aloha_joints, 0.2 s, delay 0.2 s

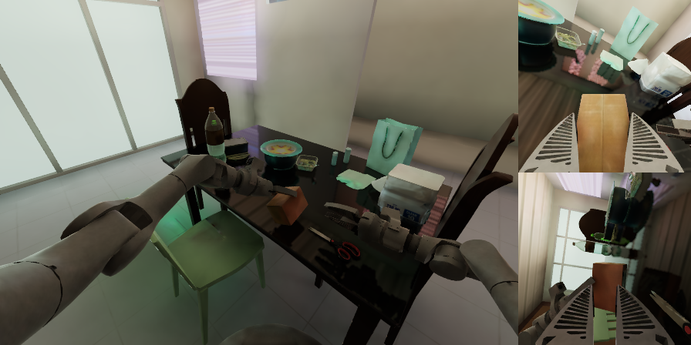R joints -65 -32 11 -66 80 -61 35, 454 -230 124, 70 71 -10, 6 -19 -98, 38. L joints 21 18 42 -61 -52 49 -23, 557 -80 127, 38 -73 -56, -60 -66 45, 91. Base. Camera -119 26 639, 86 -1 -52, -2 -100 -2
[0.359, 0.312, 0.725, -1.057, -0.906, 0.860, -0.402, 0.76, -1.128, -0.554, 0.188, -1.160, 1.392, -1.057, 0.608, 0.32, 0.000, 0.000, 0.000]

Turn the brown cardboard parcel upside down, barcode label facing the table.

[0.247, 0.310, 0.885, -1.077, -0.757, 0.853, -0.445, 0.72, -1.130, -0.583, 0.171, -1.171, 1.400, -1.039, 0.615, 0.23, 0.000, 0.000, 0.000]
